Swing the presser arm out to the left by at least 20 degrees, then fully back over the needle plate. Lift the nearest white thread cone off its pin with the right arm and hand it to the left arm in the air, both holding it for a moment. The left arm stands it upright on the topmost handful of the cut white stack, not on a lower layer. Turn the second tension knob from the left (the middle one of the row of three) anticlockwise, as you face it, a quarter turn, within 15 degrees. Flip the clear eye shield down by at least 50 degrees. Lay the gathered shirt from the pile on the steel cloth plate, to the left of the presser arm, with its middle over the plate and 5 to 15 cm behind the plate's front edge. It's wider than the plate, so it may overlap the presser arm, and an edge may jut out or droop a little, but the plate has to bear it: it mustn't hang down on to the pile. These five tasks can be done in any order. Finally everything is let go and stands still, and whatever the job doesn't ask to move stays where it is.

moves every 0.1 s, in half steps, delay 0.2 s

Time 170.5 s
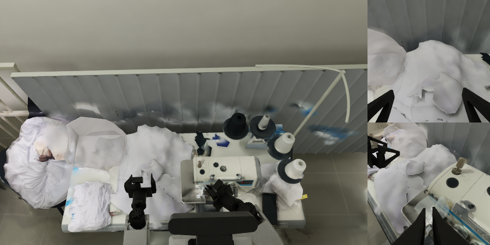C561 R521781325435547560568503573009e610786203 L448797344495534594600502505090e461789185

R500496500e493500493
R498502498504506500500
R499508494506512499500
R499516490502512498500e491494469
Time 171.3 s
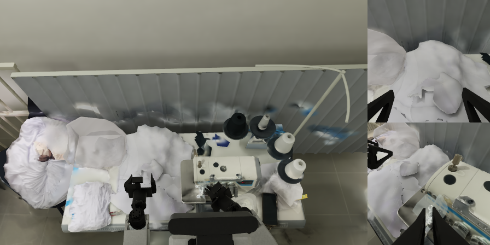C561 R521783325441545567575499566009e606786198 L448797344495534594600502505090e461789185

R498514498498504500500
R500514502500506498500
R500512502500506498500
R500514504500506498500
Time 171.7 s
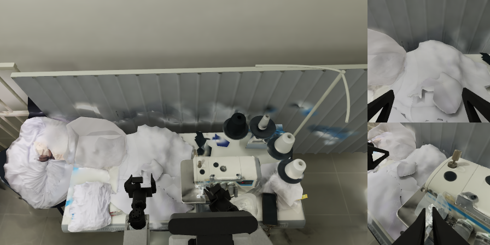C561 R521785325444544570578500562009e603786194 L448797344495534594600502505090e461789185

R501516506500506498500
R501514506
R502508502
hold
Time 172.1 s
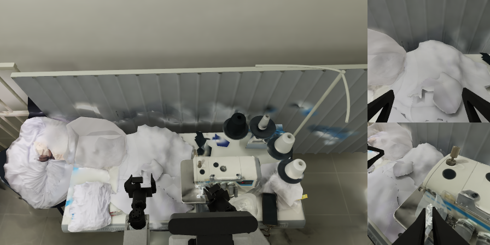C561 R520787326447545572580500560009e600786194 L448797344495534594600502505090e461789185

hold
hold
R509498491511504495500
R518498482519506492500
R524504466527506489507
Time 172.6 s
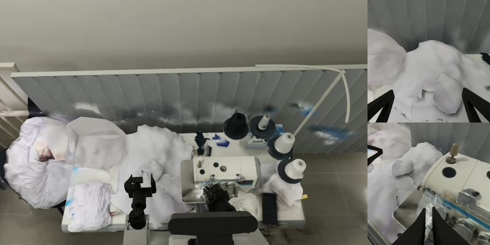C561 R520788326448544573581498558009e600786192 L448797344495534594600502505090e461789185

R526504456529506487507
R526510458528508485508
R525514468528510483500
R524516482526510481505
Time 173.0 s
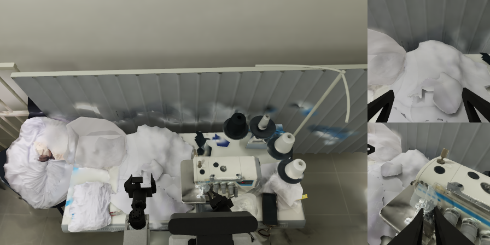C561 R526788321457532584584480551016e606779184 L448797344495534594600502505090e461789185

R527522493524512478500
R528520499524514478505
R524518498524514478500
R524520496524516478505
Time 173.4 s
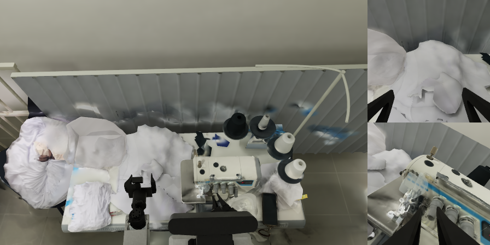C561 R532789319469519593583458536022e608775178 L448797344495534594600502505090e461789185

R522520496522514480500
R512516499511508489500
R512510499511506489500
R514506501515508487500e505502507
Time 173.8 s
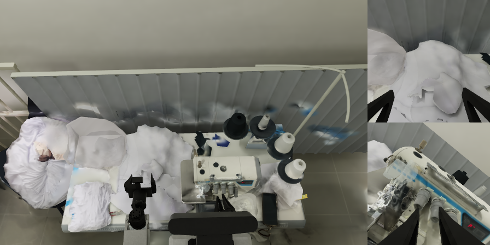C561 R537793319481507598579442519027e608774176 L448797344495534594600502505090e461789185

R512508501513508489500
R506512499509506491500
R512504501511506491506
R512506503511506491506
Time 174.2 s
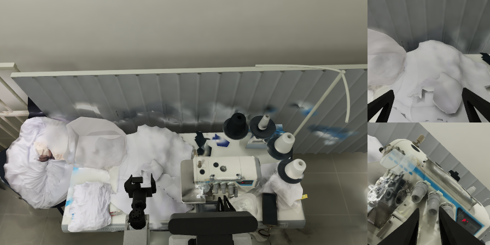C561 R540794318487499599575435510027e607775177 L448797344495534594600502505090e461789185

R512510503511508489500
R508506503509504493500
hold
hold
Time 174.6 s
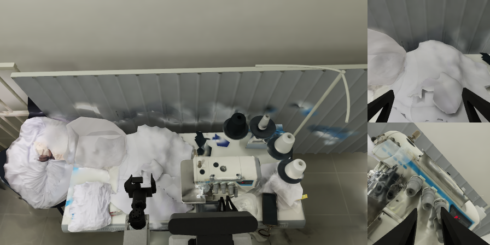C561 R542795319491492599571429501032e606775177 L448797344495534594600502505090e461789185

hold
hold
R497498508
R497496514
R498496520
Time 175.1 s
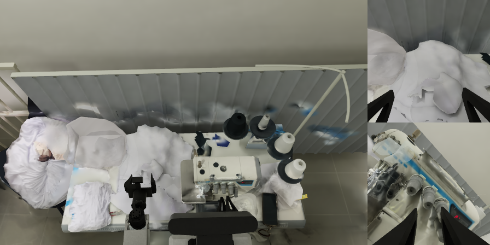C561 R542796319491491599570429500032e606776178 L448797344495534594600502505090e461789185

R498498520
R500500516
R501502514
R500502516
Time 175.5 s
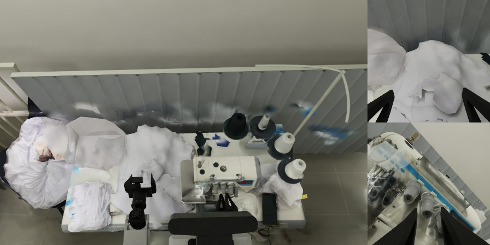C561 R541794322490490599570429500032e606777180 L448797344495534594600502505090e461789185

R500502516
R501500514
R501502506498502500493
R502504502498502500493
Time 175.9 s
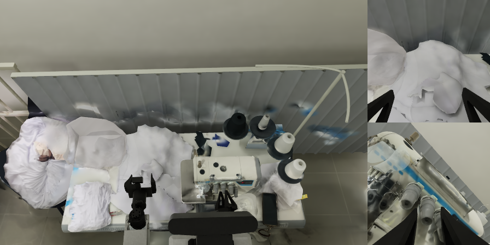C561 R541794325490490599570429499032e605779182 L448797344495534594600502505090e461789185

R502504500498500502486
R502504500498500502486
R504502500500502500487
R504500500500502500488
